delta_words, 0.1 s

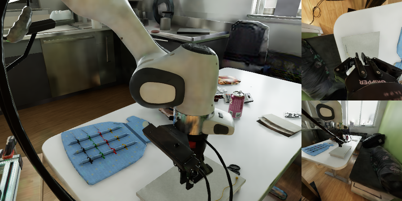R 93 449 444, 0 100 -1, -55 1 84, 20. Camera 572, 0 44 90, 100 0 0

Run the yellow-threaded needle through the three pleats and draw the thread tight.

R right 22 down 1 near 20 tipaway 1 ccw 5 close 1
